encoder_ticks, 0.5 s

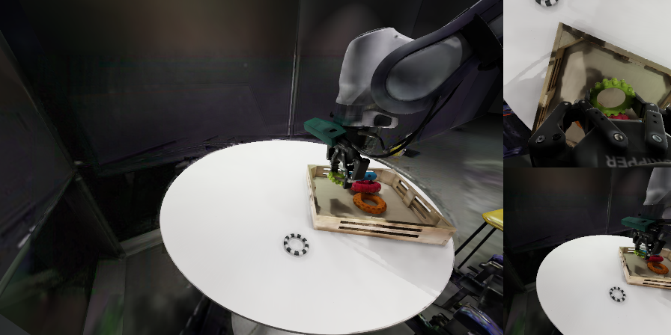R joints -11 11 24 -127 -9 135 131, 528 121 94, 0 0 -100, 94 -35 0, 65. Camera 276 548 381, 77 -42 -48, -50 -87 -4
1927,2169,2321,602,1946,3580,3542,65

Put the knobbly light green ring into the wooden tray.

1918,2177,2332,607,1941,3580,3546,25
